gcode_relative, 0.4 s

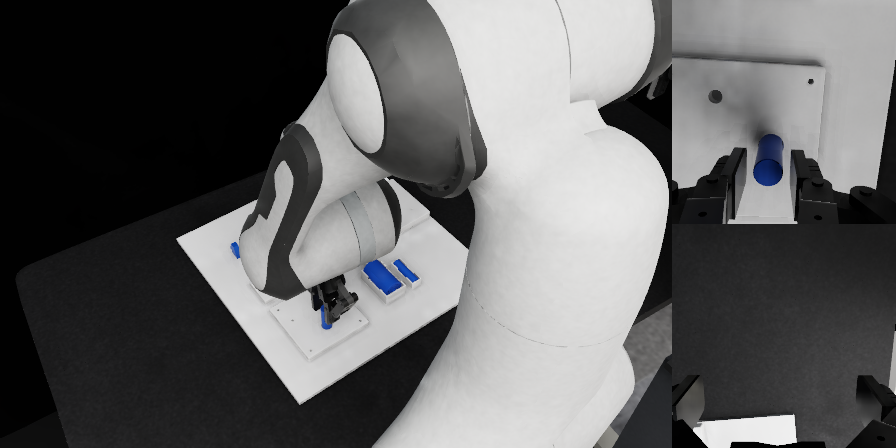R 331 -256 307, 0 1 -100, -100 0 0, 85. L 368 223 61, -1 -1 -100, -99 -10 1, 25. Camera -178 507 884, 60 -34 -73, -51 -86 -2

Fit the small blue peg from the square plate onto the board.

T2 G91 G1 X17.2 Y-17.0 Z28.0 A0.4 B-2.0 C-0.4 S84.8
